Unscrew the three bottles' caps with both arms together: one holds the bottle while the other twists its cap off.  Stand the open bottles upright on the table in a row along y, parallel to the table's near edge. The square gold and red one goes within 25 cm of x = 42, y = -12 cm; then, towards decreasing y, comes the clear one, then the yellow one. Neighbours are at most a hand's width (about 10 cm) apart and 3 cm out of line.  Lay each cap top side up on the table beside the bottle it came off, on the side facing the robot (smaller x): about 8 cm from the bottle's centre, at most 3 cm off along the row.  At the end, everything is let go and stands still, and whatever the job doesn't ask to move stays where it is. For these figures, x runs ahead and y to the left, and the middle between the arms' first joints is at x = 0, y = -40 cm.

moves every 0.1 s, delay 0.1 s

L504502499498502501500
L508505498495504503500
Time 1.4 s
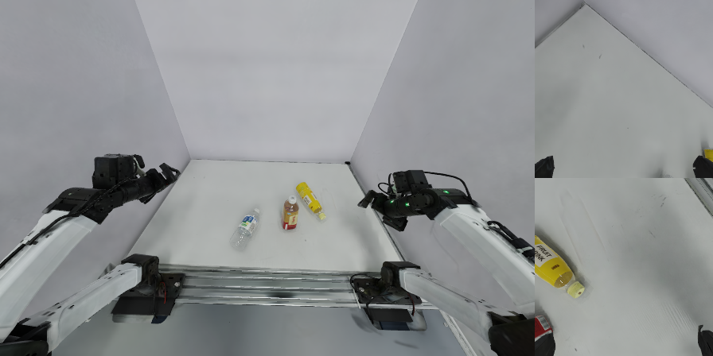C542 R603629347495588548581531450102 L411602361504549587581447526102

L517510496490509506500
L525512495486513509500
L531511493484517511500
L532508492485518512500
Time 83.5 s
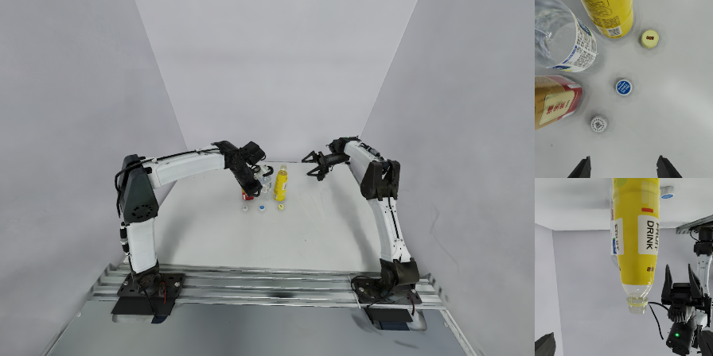C542 R548622410405528489510497401101 L491626374529591530555510417048

L467481482498504501500
L469482483498503501500
L473483484498503501500
L480488486498503501500
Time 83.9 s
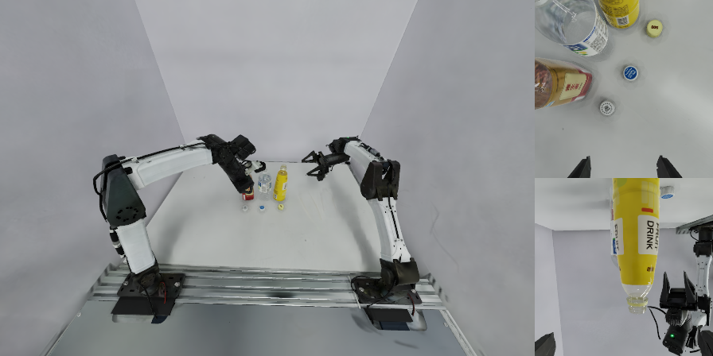C542 R548622410405528489510497401101 L483620372530591530554510417048

L483491486498504501500
L485492487498503501500
L485491487499503500500
L485490487
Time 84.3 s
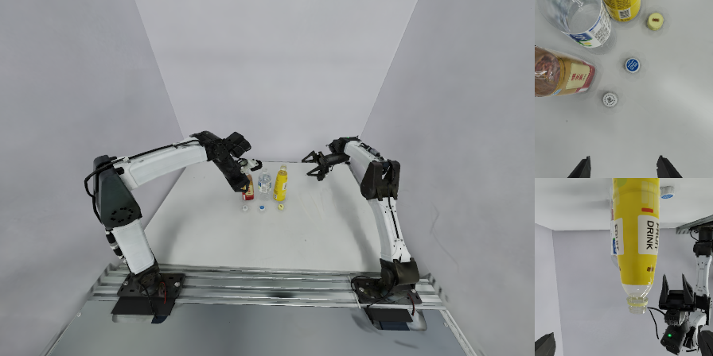C542 R548622410405528489510497401101 L480618371529591529554509416048

L486489487
L486490487
L487493488499503500500
L489495488499503501500
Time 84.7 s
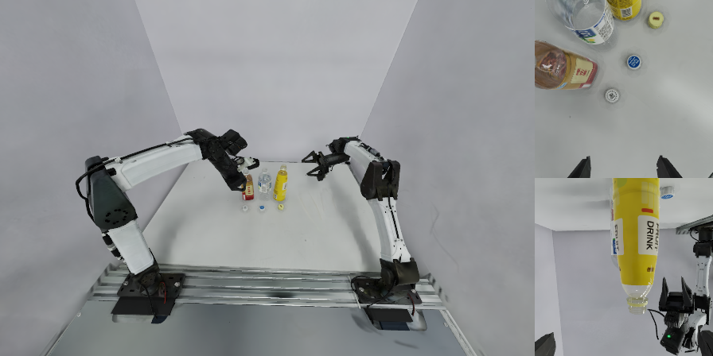C542 R548622410405528489510497401101 L478616371530591529553509416048

L491496489
L493497489
L493497489
L494497490
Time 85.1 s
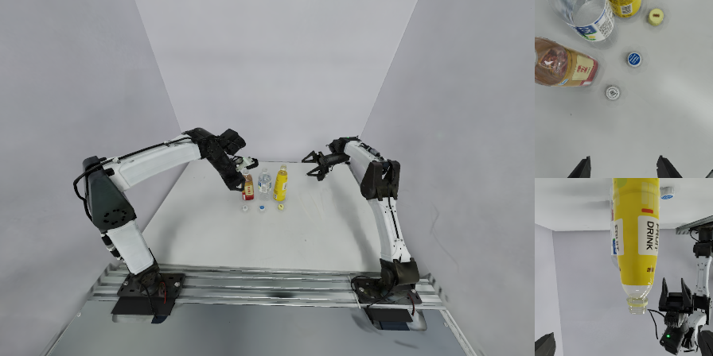C542 R548622410405528489510497401101 L477615370530591529553509416048

L495497491
L497498493
L499500496
L499502499
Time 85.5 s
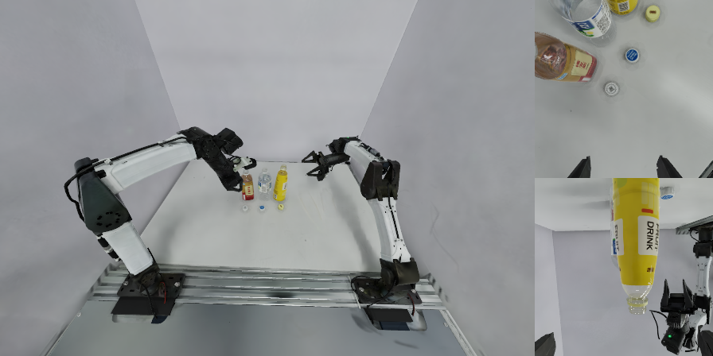C542 R548622410405528489510497401101 L475614368530591528552509415048

L500502500
L501502501
L501502501
hold
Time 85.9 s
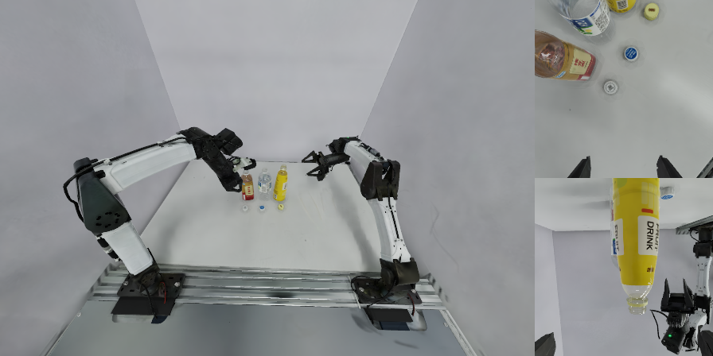C542 R548622410405528489510497401101 L475614368530591528551509415048

hold
hold
hold
hold
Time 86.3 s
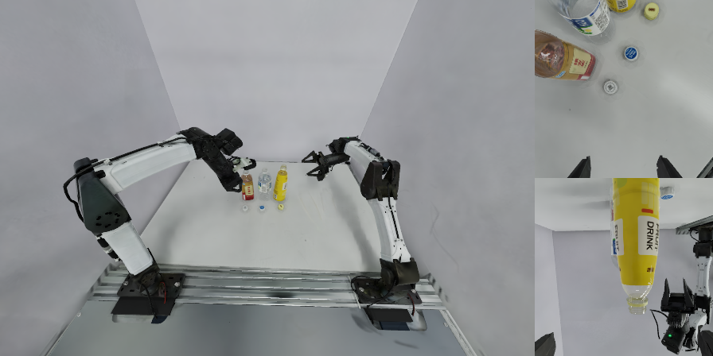C542 R548623410405528489510497401101 L475614368530591528551509415048

hold
hold
hold
hold
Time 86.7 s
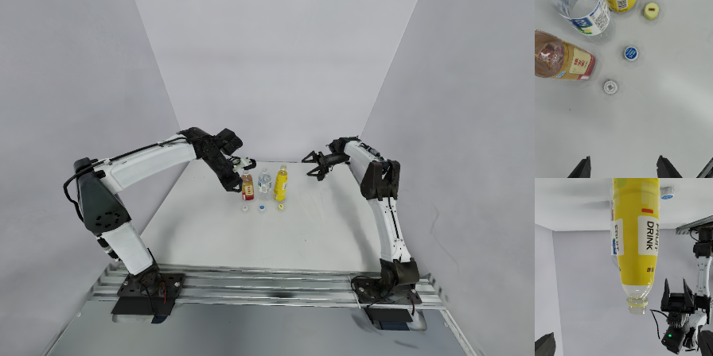C542 R548623410405528489510497401101 L475614368530591528551509415048

done
